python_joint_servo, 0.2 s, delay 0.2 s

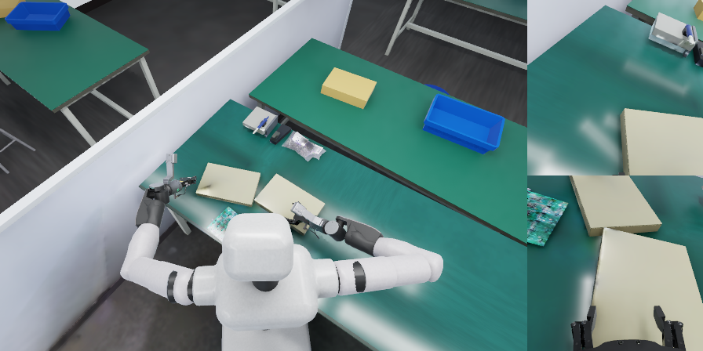R joints 18 76 -64 -118 38 5 -4, 375 -142 70, 60 57 -56, 78 -58 24, 70. L joints -30 47 34 -68 -59 34 -18, 592 321 54, 66 -38 -65, -27 -92 28, 0. Camera -154 14 1256, 53 -3 -85, -5 -100 0
right.servo_j([0.321, 1.319, -1.116, -2.061, 0.661, 0.092, -0.064])
right.gripper.move(0.070)
left.servo_j([-0.530, 0.825, 0.601, -1.181, -1.034, 0.600, -0.314])
left.gripper.move(0.000)

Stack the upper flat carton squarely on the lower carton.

right.servo_j([0.347, 1.222, -1.023, -2.014, 0.692, 0.219, 0.067])
left.servo_j([-0.530, 0.824, 0.603, -1.177, -1.032, 0.597, -0.316])
